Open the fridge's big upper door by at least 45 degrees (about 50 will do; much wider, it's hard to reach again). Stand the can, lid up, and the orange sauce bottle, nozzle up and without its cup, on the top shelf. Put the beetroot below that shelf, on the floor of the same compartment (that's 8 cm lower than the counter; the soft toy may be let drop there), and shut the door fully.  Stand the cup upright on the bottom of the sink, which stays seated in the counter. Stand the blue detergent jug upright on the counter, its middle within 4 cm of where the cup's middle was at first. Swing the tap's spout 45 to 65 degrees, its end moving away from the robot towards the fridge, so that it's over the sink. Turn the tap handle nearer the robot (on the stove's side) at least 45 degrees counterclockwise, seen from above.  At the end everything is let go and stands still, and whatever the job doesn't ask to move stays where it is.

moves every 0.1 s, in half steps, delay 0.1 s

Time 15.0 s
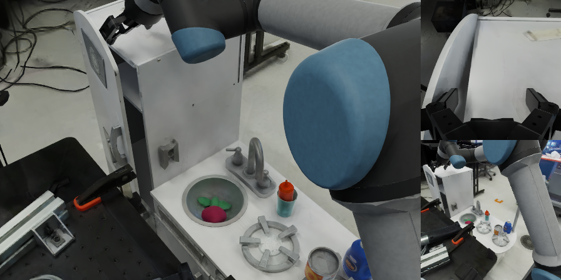C545 R453631458457577548575500566085

R473500481
R473500483
R471500481
R475498485
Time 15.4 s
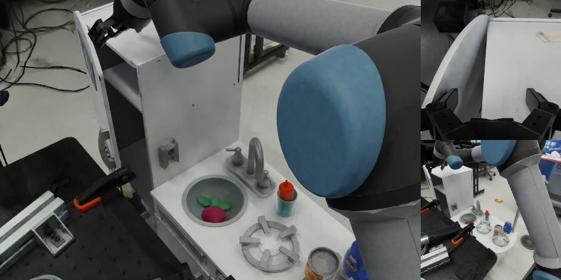C545 R448631455457577548575500566085

R472498487
R472498489
R466500489
R466500489
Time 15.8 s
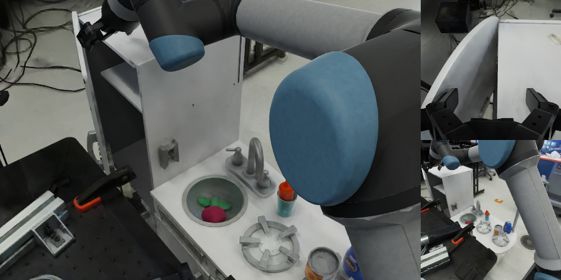C545 R443631452457577548575500566085

R466498489
R468498487
R468498489
R472500491
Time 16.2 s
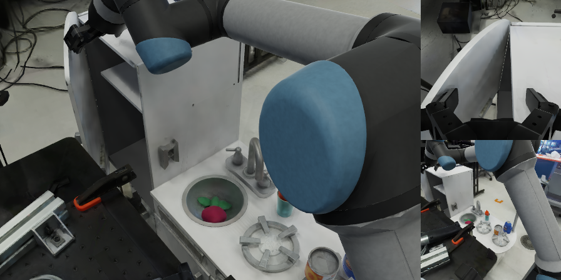C545 R437631450457577548575500566085

R470498493
R468498495
R464498497
R464500497
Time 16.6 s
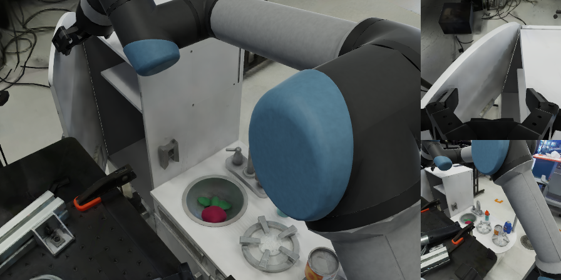C545 R432631449457577548575500566085

R466498497
R466498497
R466498497
R474500497
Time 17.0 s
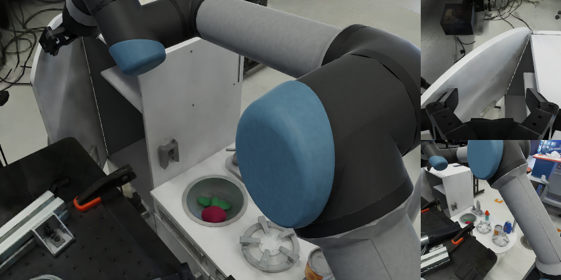C545 R426631449457577548575500566085

R476500499
R478498499
R474498501
R480498499
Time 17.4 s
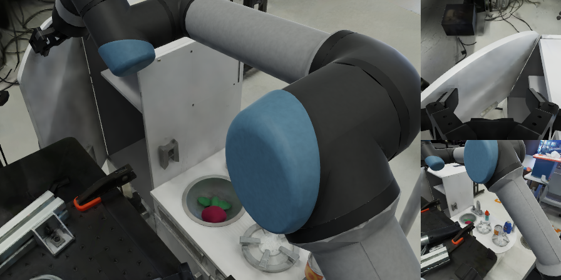C545 R422631448457577548575500566085

R494490496500500500488
R508480490500500500488
R516472489500500500489
R516466489
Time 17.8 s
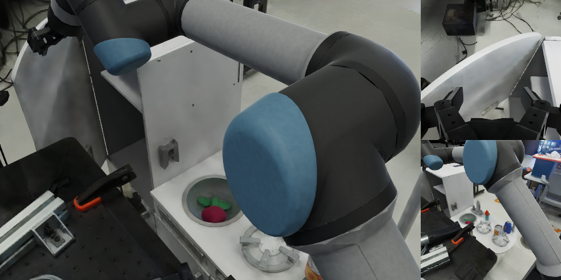C545 R422630447458577548575500566073

R518464489
R516468489
R510478492
R504486498
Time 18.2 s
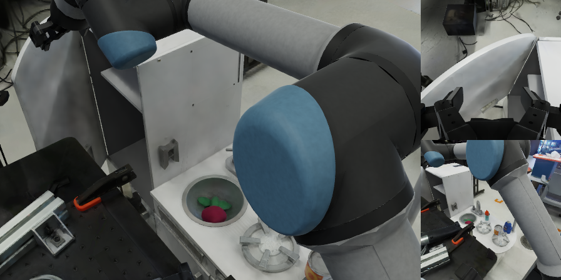C545 R425626445458577548575500566073

R502488500
R502488500
R502488500
R502488500
R502492500
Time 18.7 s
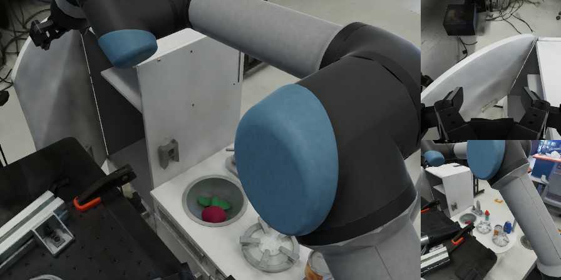C545 R425625445458577548575500566073

R500494500
hold
hold
hold
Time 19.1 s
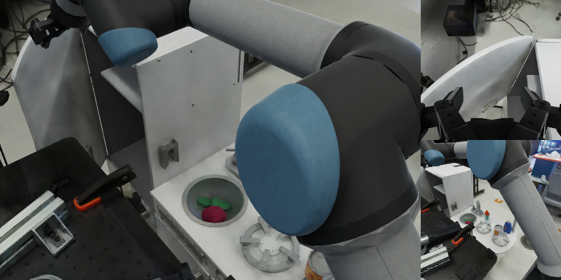C545 R425625445458577548575500566073

hold
R506508494500500496500
R525528479500500488500
R552556456501500476500
R578580433499498466500
R597590415499496458500
R607592406498494456500
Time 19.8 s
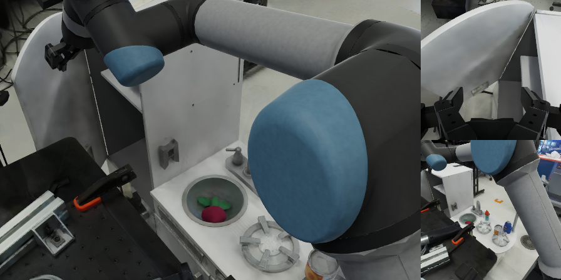C545 R437637435472584547573486567073

R605582406499492458500
R591566419499494466500
R562542444499494478500
R527518473498498490500
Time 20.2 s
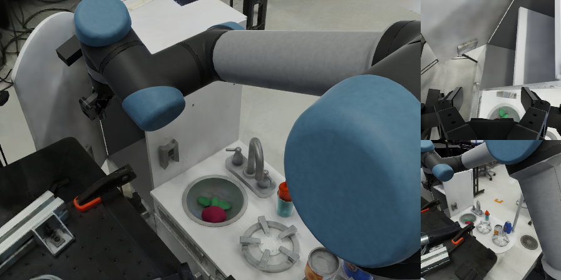C545 R454650420490588546566471570073

R506506492
hold
hold
hold
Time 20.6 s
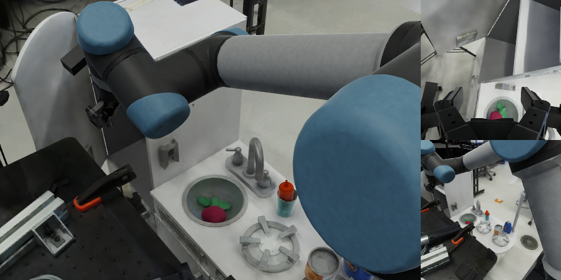C545 R455650420491589546565471570073

hold
R506516502498504500500
R522550513492514504500
R547600524484530507500
R575650533476546511500
R597686531472558513500
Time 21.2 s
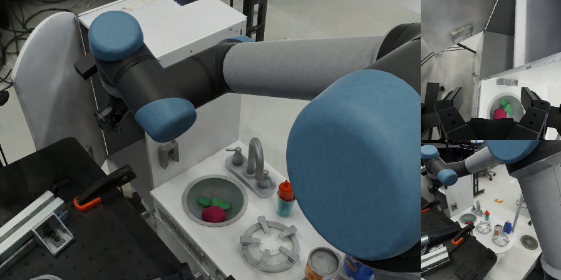C545 R462663423494592540576479561073

R615706526468568513500
R624710512466572513500
R626702500466574511500
R618684488468570509500
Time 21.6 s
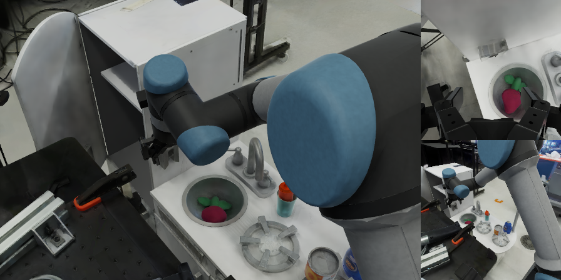C545 R483699426499598522597495526073

R605658480472564507500
R583622477478550505500
R553578482486532504500
R524540489494514502500
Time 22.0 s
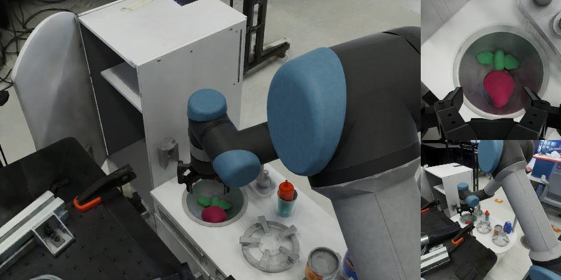C545 R499721424501600508600500493073

R508516494
R504510496
R502508498
R502508496
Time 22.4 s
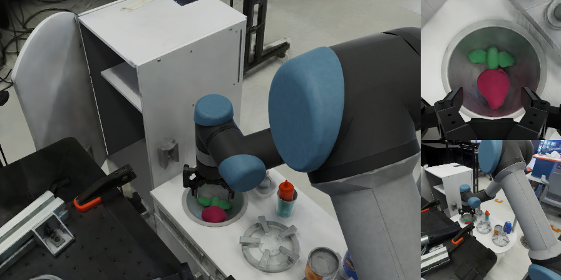C545 R500722423500600507600500491073

R500506498
hold
hold
hold
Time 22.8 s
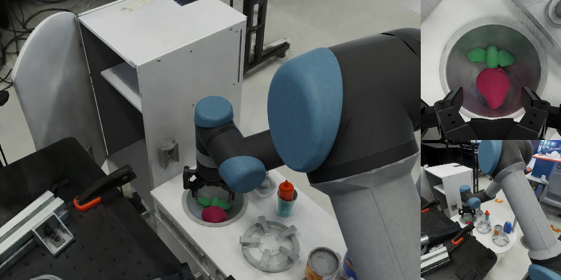C545 R500723423500600507600500491073

hold
R500512502
R502524502
R502532502
R502532504
R500532504
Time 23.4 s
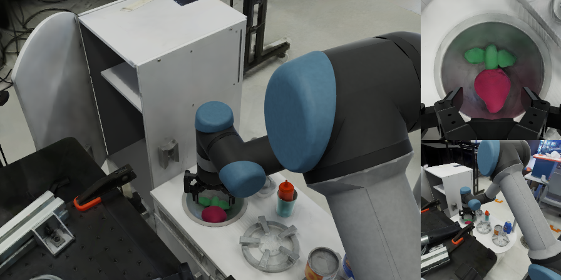C545 R500728423501600507600500491073

R502532504
R500520504
R500520504
R498522506
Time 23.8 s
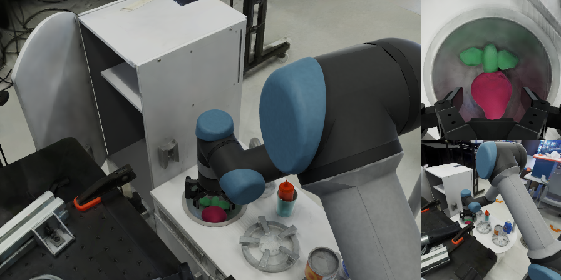C545 R500733423501600507600500491073

R500532504
R500532506
R500522504
R500516504
